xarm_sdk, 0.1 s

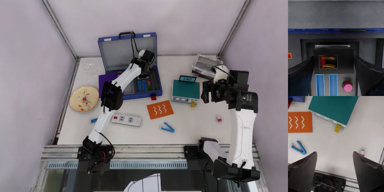R 218 -304 285, 68 18 -71, 25 -97 0, 65. L 532 30 79, 66 8 -75, 12 -99 -1, 72. Camera -179 -3 962, 50 3 -86, 0 -100 -3
right.set_servo_cartesian([218.1, -303.9, 285.4, -180.0, -44.9, 14.4])
right.set_gripper_position(658)
left.set_servo_cartesian([532.1, 30.1, 78.7, -179.3, -41.6, 6.3])
left.set_gripper_position(726)

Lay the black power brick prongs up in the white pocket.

right.set_servo_cartesian([218.1, -303.9, 285.5, -180.0, -44.9, 14.5])
right.set_gripper_position(667)
left.set_servo_cartesian([531.4, 30.4, 75.7, -179.1, -41.4, 6.1])
left.set_gripper_position(308)
